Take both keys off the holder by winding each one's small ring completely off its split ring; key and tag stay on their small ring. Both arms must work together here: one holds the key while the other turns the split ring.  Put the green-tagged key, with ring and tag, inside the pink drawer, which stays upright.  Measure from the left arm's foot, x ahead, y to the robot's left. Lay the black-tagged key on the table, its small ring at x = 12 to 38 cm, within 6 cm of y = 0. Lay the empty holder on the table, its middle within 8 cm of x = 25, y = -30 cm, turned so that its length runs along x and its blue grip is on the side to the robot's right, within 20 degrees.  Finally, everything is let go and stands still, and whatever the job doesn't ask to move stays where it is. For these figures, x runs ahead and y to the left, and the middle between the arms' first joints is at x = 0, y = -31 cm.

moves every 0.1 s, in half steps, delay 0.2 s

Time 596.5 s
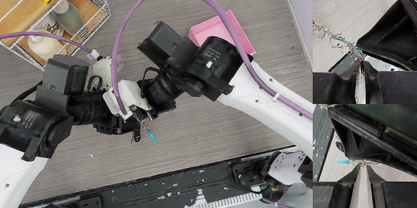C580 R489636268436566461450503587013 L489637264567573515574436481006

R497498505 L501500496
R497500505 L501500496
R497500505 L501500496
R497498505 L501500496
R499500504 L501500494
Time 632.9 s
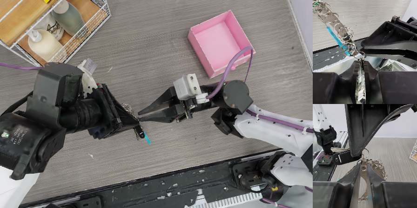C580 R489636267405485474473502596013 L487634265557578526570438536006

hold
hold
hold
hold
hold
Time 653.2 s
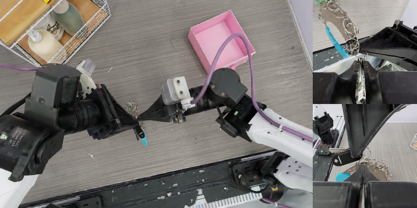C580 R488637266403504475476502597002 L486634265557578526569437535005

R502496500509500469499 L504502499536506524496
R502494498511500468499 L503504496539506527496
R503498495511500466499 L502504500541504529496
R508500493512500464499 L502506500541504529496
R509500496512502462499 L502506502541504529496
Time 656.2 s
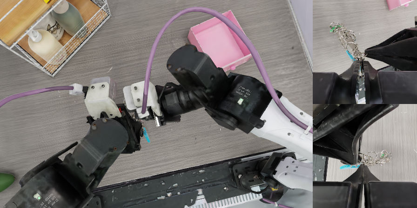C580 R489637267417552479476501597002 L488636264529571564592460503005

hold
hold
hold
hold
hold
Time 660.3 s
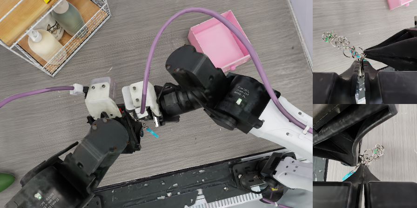C580 R489637266417552479476502597002 L488636264529571564592460503005

R492488539516512503499 L516508471489514496496
R494492538516512503499 L518504473491514494496
R496496538514512501499 L518500473491514494496
R498500538515512499499 L519498475493514492496
R498502538513512499499 L521494478494514491496
R500506537513514497499 L521492478496514491496
R502510537511514494499 L523488480496512489496
R502510537511514494499 L523488480496512489496
R502510537511514494499 L523488480496512489496
R502510537511514494499 L523488480496514489496
R502510537511514494499 L523488480496514489496
R502510537513514495499 L523488480496514489496
R502510537513514495499 L523488480496512489496
R502510537513514495499 L523488480496512489496
R502510537511514494499 L523488480496512489496
R501508535511512496499 L522486482496512489496
R502508531511510496499 L522486484498512489496
R500506529509510496499 L523484487498512489496
R501506527509508496499 L523484487499512487496
R499504522509508498499 L525482489501512488496
R500504520509506498499 L524482491501510488496
R500504520509506498499 L524482491501510488496
R500504520509508498499 L524482491501510488496
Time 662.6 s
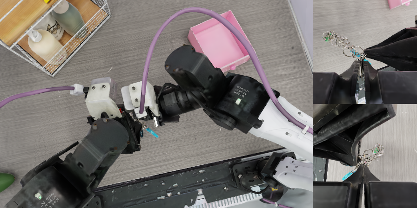C580 R489637266417552479476502597002 L488637264529572563592460503005

R499504522509508498499 L524482491501510488496
R499504522509508498499 L524482491501510488496
R501504525509508498499 L524482491501510488496
R501504525509508498499 L524482491501510488496
R501504525509508498499 L524482491501510488496
R499504522509508498499 L524482491501510488496
R499504522509506498499 L526480491501512488496
R497504522508506500499 L528478492501512486496
R499502522508506500499 L528478492501512486496
R498504520508506500499 L528478492501512486496
R498504520508506500499 L528478492501512486496
R498504520508506500499 L528478492501512486496
R499504522508506500499 L528478492501512486496
R497504522508506500499 L528478492501512486496
R497504522508506500499 L528478492501512486496
R498502520508506500499 L528478492501512486496
R499502514506506499499 L522482494501510488496
R500500508504504499499 L515486497500508490496
R503498507 L510488500500506492496
R502498509 L510488500499506494496
R503498505500502500499 L506492501499504496496
R504496501 L501494504500502500496
R504496501 L499496504506494501496
R505496503 L499498504511488504496
R505496503 L499498504517480506496
R504496503 L499498506521472506496
R501494504 L496494507523468505496
R501492506 L492492509526466503496
R500492508 L492492511524468503496
R500492508 L491492512522470501496
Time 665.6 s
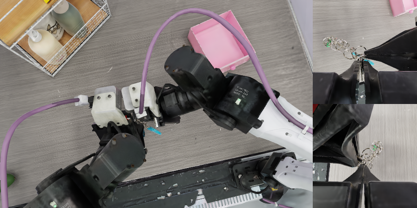C580 R489638266418553478476504597002 L489637264519567572594466507005

R499492506 L492490511516476499496
R499492504 L491492512511482498496
R499494504 L494492511507488497496
R502496502 L496494511505490497496
R502496500 L496494509504492499496
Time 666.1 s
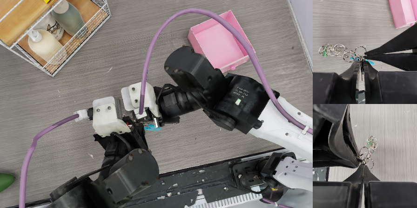C580 R489637266418553478476503597002 L488637264509560579593467514005

L496496509504494499496
L496498507504494501496
L497498504
hold
R501502494
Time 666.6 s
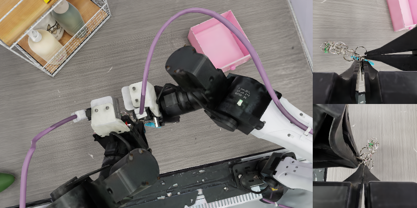C580 R489637266417553480478501597002 L488636264508559580592465516005

R501500494
R501500494
R501500496
R501500496
R501500494
R501500494
R501500494
R501500496
R501502494
R501502494
R501500494
R501502496
hold
R501500496
R501502496
hold
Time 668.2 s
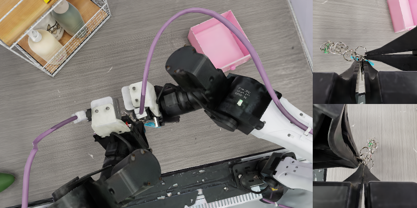C580 R489637267417553481478501597002 L488636265507558581592466517005

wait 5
L500496502
L500494502
L500492502
L502492502
L502492502
L502492502
R502504500 L502492502
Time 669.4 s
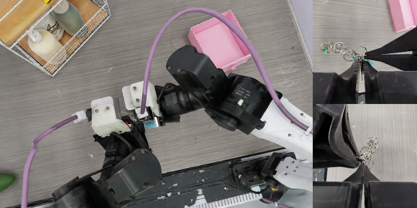C580 R489636266417552480477501597002 L488636264507559581593466517005

L502492502
L502492502
R502504500 L500492502
R502504500 L502492502
R502504500 L500494502
R502504502 L502494502
R502504502 L500494502
R502504502 L500494502
R502504500 L500494502
L500494502
L500494502
L502494502
L502494502
L500494502
L500494502
L502494502
L502494502
L502494502
L500496502
L500496502
L500496502
L502496502
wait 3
R498502508 L502498498498502498496
R499500516504504499499 L505502495
R498498520506506501499 L506502493496504497496
R495496523508506502499 L508504489496506499496
R495496525508508502499 L508506489494506499496
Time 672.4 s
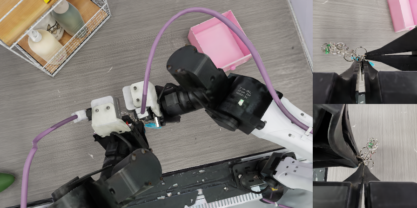C580 R489636266417552480477502597002 L488636264507559580593467517005

R493496531510508502499 L509506488494508499496
R492494537512510502499 L509508486492508498496
R492494537512510502499 L512508484492508498496
R492494537512510502499 L512508484492508498496
R493492535512510502499 L509508486492508498496
R493494535512510502499 L509508486492508498496
R493494535512510502499 L509508486494508499496
R493492535512510502499 L509508486494508499496
R493494535512510502499 L509508486494508499496
R493494535512510502499 L509508486494508499496
R493494535512510502499 L509508486494508499496
R489486534513508505499 L508512483492508500496
R487480534515508507499 L508518481489508502496
R485474534514508509499 L506522481489510502496
R482468535516508512499 L506526479487510503496
R482468535516506514499 L506526479487510503496
R480462535517506516499 L507530477487510505496
R478456534519506518499 L505534475485510505496
R476454534519506518499 L505534475484510507496
R476454534519506518499 L505534475484510507496
R478456534519506518499 L505534475484510507496
R478456534519506518499 L505534475484510507496
R478454534519506518499 L505534475484510507496
R476456534519506518499 L505534475484510507496
R478456534519506518499 L505534477484510507496
R478454534519506518499 L505534475484510507496
R478454534519506518499 L505534475484510507496
R476454534519504518499 L509534475485510505496
R475450532518504520499 L511532476485512505496
R473448529518504520499 L513532476485512503496
R471446529518502522499 L515532477485512503496
R470446526518502522499 L519532475485514501496
R468442526517500524499 L521530476486514499496
R468442526517500524499 L521530476485514501496
R468444526517500524499 L521530476485514501496
R468444526517500524499 L521530476485514501496
R468444526517502524499 L521530478485514501496
R468444526517502524499 L521530478485514501496
R468444526517502524499 L521530478485514501496
R468444526517502524499 L521530478485514501496
R470444526519502525499 L521530478485514501496
R468440526519500525499 L519534475485514501496
R466436526519500526499 L519536475483514503496
R464432525520500529499 L518538473483514503496
R464428525520500531499 L518542473483514505496
R462424525520498531499 L518544471481514504496
R460422524522498533499 L516548471480514506496
R460422524522498533499 L516546471480514506496
R460422524522498533499 L516548471480514506496
R460422524522498533499 L516548471480514506496
R462422527522498533499 L516546471480514506496
R462422527522498533499 L516546471480514506496
R462422527522498533499 L516548471480514506496
R462422527522498531499 L516546471480514506496
R462422527522498531499 L516548471480514506496
R472444519517498526499 L512534480483512505496
R479460512514500521499 L507526487485510503496
R479464510514500521499 L506524489487510503496
R487478505509500514499 L503516495489508504496
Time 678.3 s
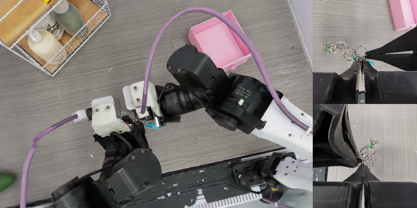C580 R489636266417552479477502597002 L488636264508560580593466516005

R492490500506498509499 L501512496493506505496
R492494498505498507499 L500508500495504505496
R495500495500498502499 L498506502499502504496
R499506494495498495499 L495502503502498502496
R497506493495498493499 L495502503495500497496
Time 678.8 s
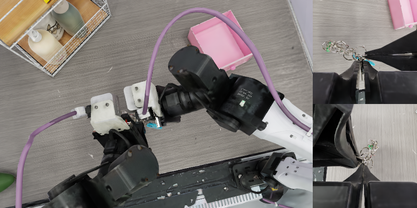C580 R489636266416551480477500597002 L489636264509561578593466516005

R497504493495498493499 L493502503488504489496
R497502495498498491499 L493500503477506481496
R495502495500498492499 L494498501470510475496
R495502493498496489499 L495500497465512472496
R498506491499496487499 L496504491461514471496
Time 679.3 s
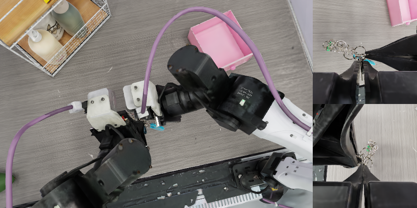C580 R490636267417553481478501598002 L489636265514564575591461516005

R499508487497494487499 L497508485457518471496
R499508485497494487499 L499510484455520470496
R500512482497494485499 L500514482453522470496
R501518484495496483499 L502520482451522469496
R502520482496496481499 L504522480451522471496
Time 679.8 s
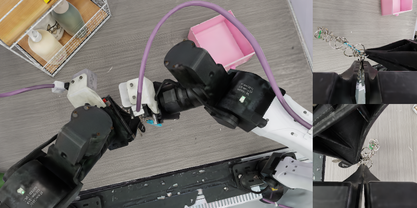C580 R489634269418555483479499598002 L487632267534573559580445522005

R504518480495496483499 L505518478453522470496
R504516480495496483499 L505514478457520472496
R503514478495494485499 L505512478461520473496
R502514480493494486499 L505512478471516484496
R503516478492494488499 L504514480478512489496
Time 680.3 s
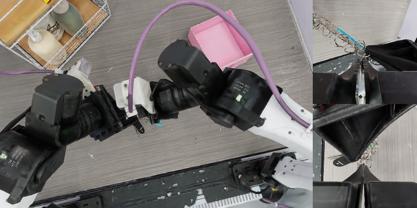C580 R489634269421560485480498598002 L486633267552576539571436530005

R503516478492494490499 L502514480485508495496
R502514480493496492499 L501512484488506498496
R503514486493496494499 L501512488490506498496
R504512491495498495499 L502512490490506498496
R504510493495498495499 L501510494492504498496
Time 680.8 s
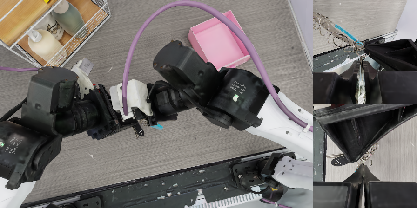C580 R489635268424562484478499598002 L486633265557576531568435533005

R503506496 L503506495494504499496
hold
hold
hold
hold
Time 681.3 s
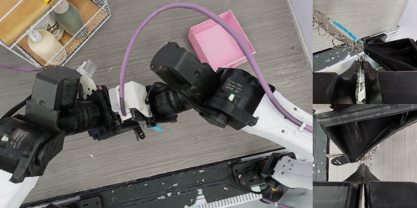C580 R489636266426564481477503597002 L487634264559577526569436533005

hold
hold
hold
hold
hold
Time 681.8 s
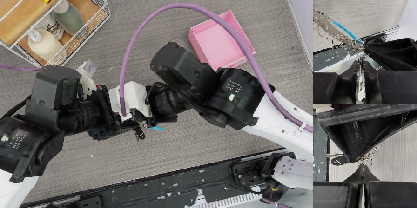C580 R489636266426564480477503597002 L487634264559577526569436533005

hold
hold
hold
hold
hold
hold
